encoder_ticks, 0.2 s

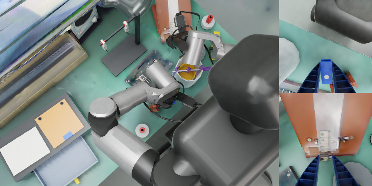R joints -12 -26 32 -107 6 83 -21, 376 -242 53, 47 -27 -84, -50 -87 0, 28. L joints -70 25 -93 -100 -110 -63 -28, 172 -24 51, -22 -10 -97, -42 91 0, 24. Camera 124 212 1202, 14 -13 -98, -67 -74 0
1912,1749,2408,831,2115,2992,1808,28,1251,2329,984,911,801,1335,1726,24

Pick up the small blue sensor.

1938,1720,2372,703,2043,3049,1783,21,1194,2386,1002,831,830,1305,1799,0
